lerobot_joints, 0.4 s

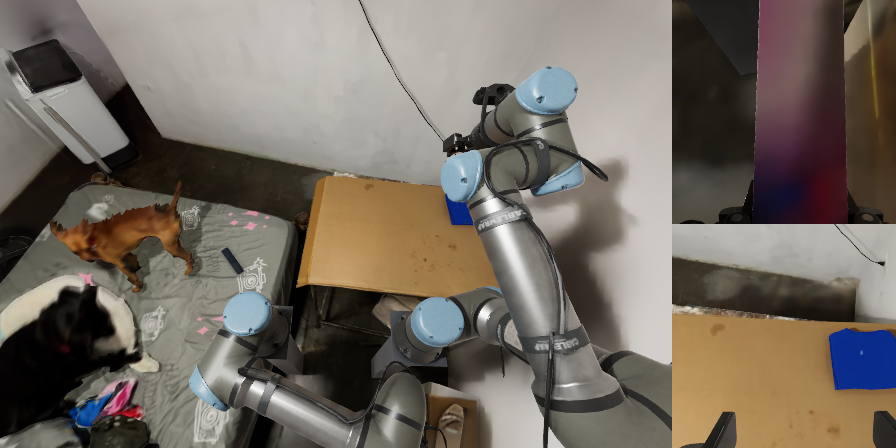R joints -73 -55 -110 -79 82 15, 375 -305 1322, 47 -2 -88, -1 -100 1, 88. L joints 160 -180 -79 -15 104 -101, -264 -282 416, 27 -4 -96, -18 -98 -1, 48. Camera -200 15 1874, 53 1 -85, 4 -100 1
{"right_j1.pos": -73.2, "right_j2.pos": -54.9, "right_j3.pos": -110.3, "right_j4.pos": -79.3, "right_j5.pos": 82.3, "right_j6.pos": 15.5, "right_grip.pos": 100, "left_j1.pos": 159.7, "left_j2.pos": -180.3, "left_j3.pos": -78.8, "left_j4.pos": -14.9, "left_j5.pos": 104.3, "left_j6.pos": -100.8, "left_grip.pos": 55}

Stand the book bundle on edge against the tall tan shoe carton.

{"right_j1.pos": -73.2, "right_j2.pos": -54.9, "right_j3.pos": -110.3, "right_j4.pos": -79.3, "right_j5.pos": 82.3, "right_j6.pos": 15.5, "right_grip.pos": 100, "left_j1.pos": 159.8, "left_j2.pos": -183.8, "left_j3.pos": -74.5, "left_j4.pos": -15.6, "left_j5.pos": 104.3, "left_j6.pos": -100.6, "left_grip.pos": 11}
